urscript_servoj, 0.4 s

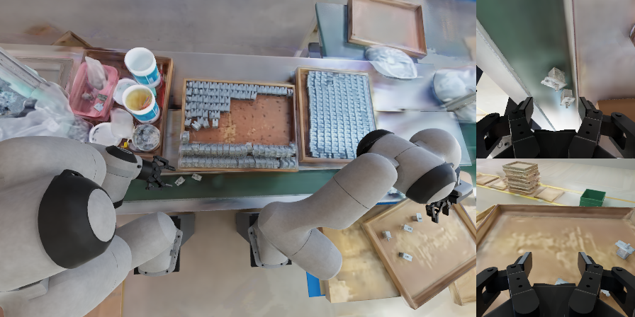R joints -41 55 -42 -94 -41 137 73, 33 -957 112, -78 -38 -51, -44 90 0, 58. L joints 26 -4 -12 -171 -55 133 -61, 228 186 64, -11 -63 -77, 99 -16 -1, 58. Camera 82 0 960, 24 -11 -96, -3 -99 10
servoj([-0.7210, 0.9572, -0.7253, -1.6324, -0.7099, 2.3828, 1.2705]) # right
rq_move(80) # right
servoj([0.4550, -0.0740, -0.2059, -2.9846, -0.9564, 2.3164, -1.0730]) # left
rq_move(82) # left

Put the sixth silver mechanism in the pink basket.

rq_move(81) # right
servoj([0.4284, -0.0198, -0.2302, -2.9812, -1.0358, 2.3629, -1.0182]) # left
rq_move(172) # left
